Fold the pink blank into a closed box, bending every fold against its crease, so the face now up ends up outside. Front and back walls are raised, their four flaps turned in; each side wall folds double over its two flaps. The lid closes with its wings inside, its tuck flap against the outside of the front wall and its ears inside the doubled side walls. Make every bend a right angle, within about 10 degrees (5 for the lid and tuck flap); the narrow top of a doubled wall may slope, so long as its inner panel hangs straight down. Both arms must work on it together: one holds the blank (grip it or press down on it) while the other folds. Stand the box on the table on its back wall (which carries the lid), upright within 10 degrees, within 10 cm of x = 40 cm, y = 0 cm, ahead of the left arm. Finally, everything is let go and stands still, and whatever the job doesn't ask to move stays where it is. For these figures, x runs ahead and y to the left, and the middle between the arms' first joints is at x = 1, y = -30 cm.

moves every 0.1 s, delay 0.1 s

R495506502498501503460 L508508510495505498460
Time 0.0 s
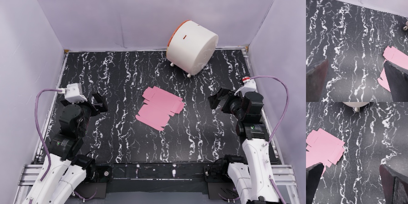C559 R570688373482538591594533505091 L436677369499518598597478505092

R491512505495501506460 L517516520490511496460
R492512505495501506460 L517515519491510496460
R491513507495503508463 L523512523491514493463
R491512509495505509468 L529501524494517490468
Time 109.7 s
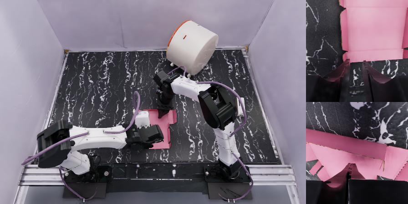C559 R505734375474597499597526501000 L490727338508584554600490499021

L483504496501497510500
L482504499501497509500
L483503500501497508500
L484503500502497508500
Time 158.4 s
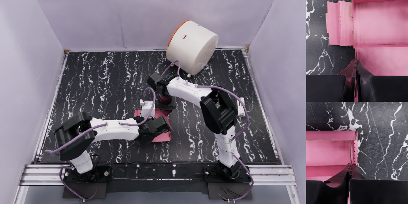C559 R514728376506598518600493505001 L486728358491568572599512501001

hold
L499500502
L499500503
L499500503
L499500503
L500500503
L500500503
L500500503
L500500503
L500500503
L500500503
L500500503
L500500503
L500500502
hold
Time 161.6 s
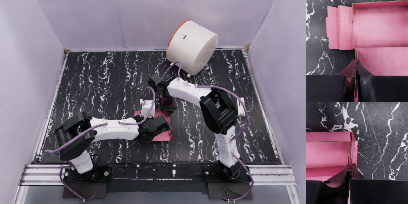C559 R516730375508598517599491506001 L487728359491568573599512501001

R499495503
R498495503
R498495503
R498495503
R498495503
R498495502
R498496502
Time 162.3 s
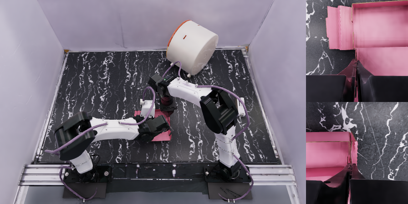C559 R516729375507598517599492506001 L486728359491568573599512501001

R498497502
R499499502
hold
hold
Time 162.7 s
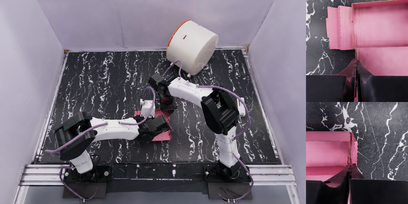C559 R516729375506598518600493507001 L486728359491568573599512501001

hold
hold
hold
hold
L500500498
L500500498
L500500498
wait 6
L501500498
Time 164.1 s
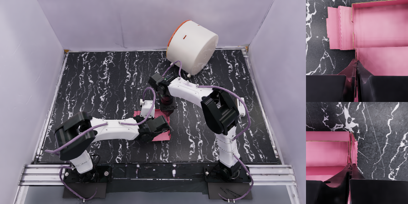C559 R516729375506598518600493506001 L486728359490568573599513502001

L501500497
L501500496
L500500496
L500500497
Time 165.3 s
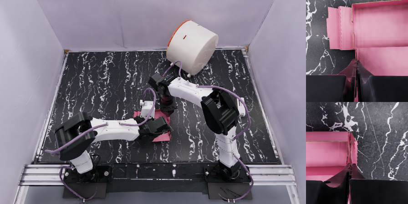C559 R516728375506598517600493507001 L486728359490567573599513502001

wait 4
L501500499499502499499
hold
L501500499499503499499
hold
hold
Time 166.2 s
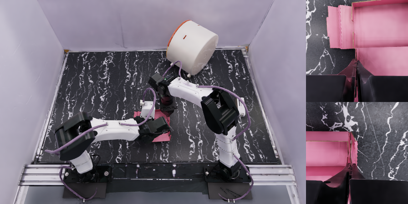C559 R516728375506598517600493506001 L486728358490568573599513501001

hold
hold
hold
hold
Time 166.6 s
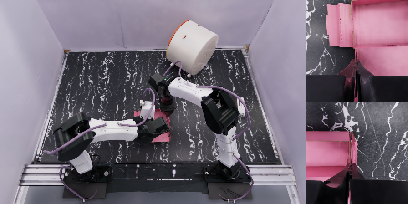C559 R516728375506598517600493505001 L486728358492568573599513500001

hold
hold
hold
hold
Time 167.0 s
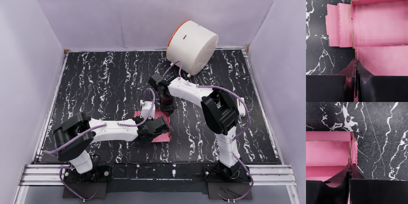C559 R516728375506598517600493505001 L486728358492568573599512499001

hold
R500501500500499500524
R500501500500499500524
R500501500500500500520
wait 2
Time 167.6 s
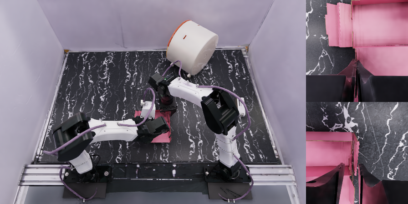C559 R516728375506598518599492507024 L487728358493569572599512498001

hold
hold
hold
hold
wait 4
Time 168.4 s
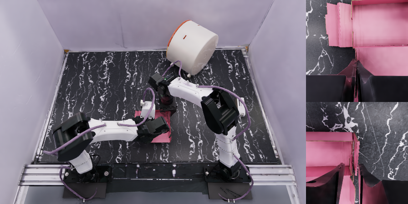C559 R516728375506598518600493506024 L487728358493569572599512498001

hold
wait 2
R500503498494501503500 L499500502498500501499
R501506497489502506500 L499500503495500501499
R500509495489502505500 L499500503493500501499
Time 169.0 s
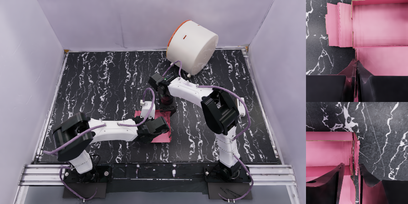C559 R515728375504599516600495506024 L486728358493568573599512499001

R501512496491501504500 L501499503491500500499
R501514495494500501500 L505498502491502499499
R500514494495499501500 L507499501492503499499
R500516495496499500500 L507500499494503500499
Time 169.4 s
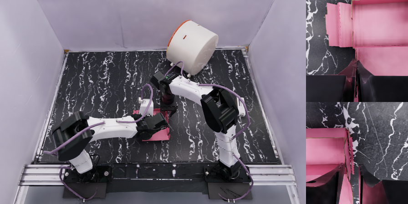C559 R515730375502599512600498504024 L485727359491572569599512501001

R501519494496499500500 L507501498495503500499
R502518493496499500500 L508500499496503500499
R503516493495499499500 L508500499496503499499
R502512494496499500500 L507501500497502499499
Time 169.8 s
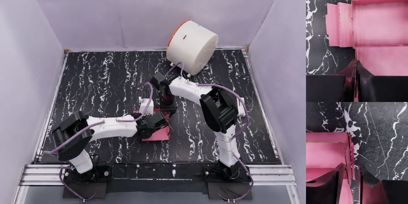C559 R515732375501599512600498504024 L485727359491573568599512500001

R502511494496499500500 L503502500
R502509494496499500500 L500502500
R503509494496499499500
R503509494496499499500
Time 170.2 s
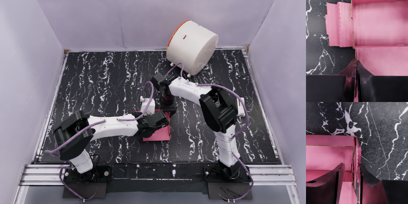C559 R515732375501599511600499504024 L486728359493575566599512498001

R503507495497499499500
R502504497
hold
hold
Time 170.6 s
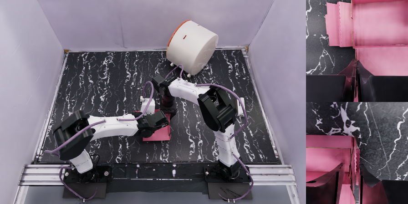C559 R515735373502600508600498504024 L486728359493575566599512498001

hold
hold
hold
hold
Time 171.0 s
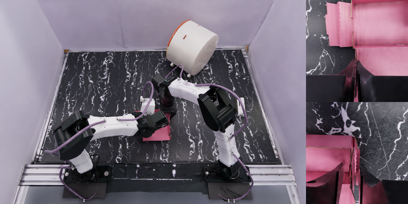C559 R516735373502600508600498505024 L486728359493575566599512498001

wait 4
R502500501
R503500502
R504501502
R504502502
R504502500
R505502499
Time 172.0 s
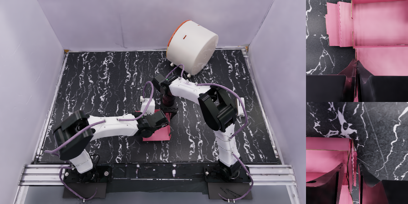C559 R516735374501600508600498504024 L486728359493575566599512498001

R506502498
R506500499
R505499499
R505498500
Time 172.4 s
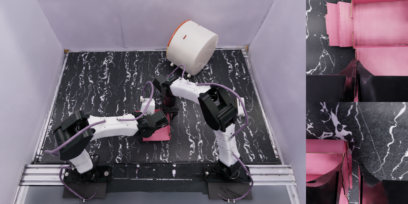C559 R518736374502600507600497504024 L486728359493575566599512498001

R503497500
R502496500
R498496498498500501500
R496496496495500501500
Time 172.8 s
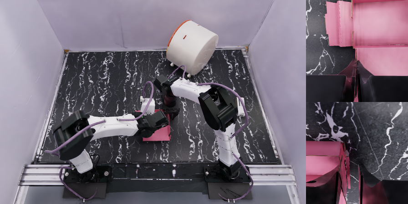C559 R519737374502600507600497504024 L486728359493575566599512498001

R496497492490500500500
R495498491486501500500
R498499488484500500500
R500499485482500499500
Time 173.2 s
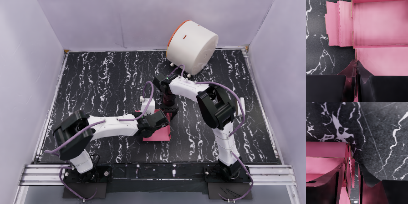C559 R517737374501600501600499504024 L486728359493575566599512498001

R501499482481500499500
R501499481481500499500
R501499482485500499500
R502499483489499499500
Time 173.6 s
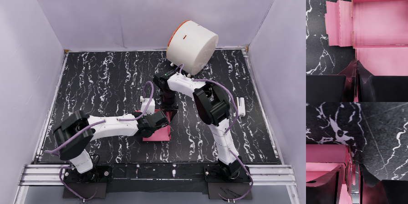C559 R517737373501599487600500503024 L486728359493575566599512498001

R502499485492499498500
R501499488494499498500
R501499490495499498500
R500498492496499498500
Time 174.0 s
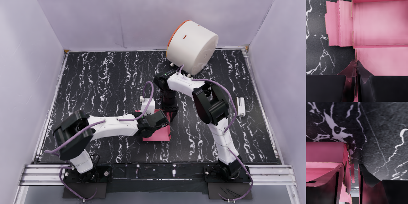C559 R517737371501598482600500503024 L486728359493575566599512498001

R500498493497499499500
R500498496
R500499498
hold
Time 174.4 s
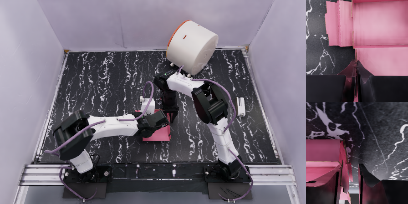C559 R518737370502598479600498504024 L486728359492575566599512498001

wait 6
R499499498
R499499495
R499499495
R500499495
R500499495
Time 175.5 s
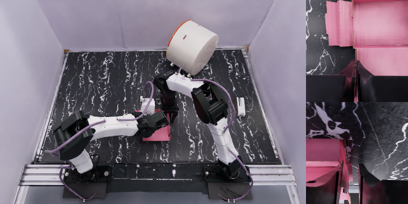C559 R518737369503598479600498504024 L486728359492575566599512498001

R500499494
R500499493
R500498493
R500499493
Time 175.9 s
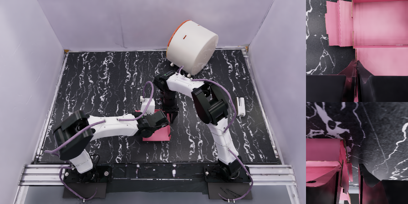C559 R518737369502598480600499504024 L486728359492575566599512498001

R500498493
R500498493
R500498493
R500499494
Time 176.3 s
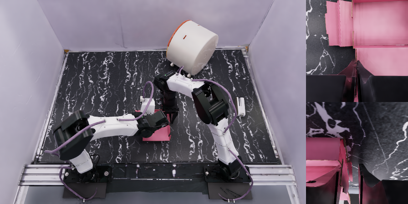C559 R518737368502598480600499504024 L486728359492575566599512498001

R500499498
hold
hold
hold
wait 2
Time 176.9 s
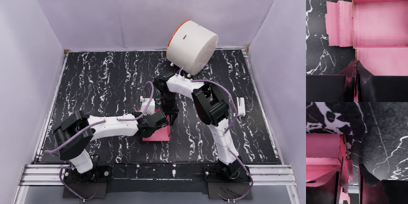C559 R518737367502598479600499505024 L486728359492575566599512498001

hold
hold
R500499500
R500499499
R500499498
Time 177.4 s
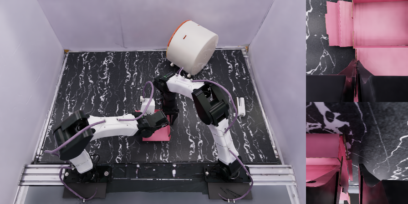C559 R518737367502598480600499504024 L486728359492575566599512498001

R500499498
R500499498
R500499498
R500499498
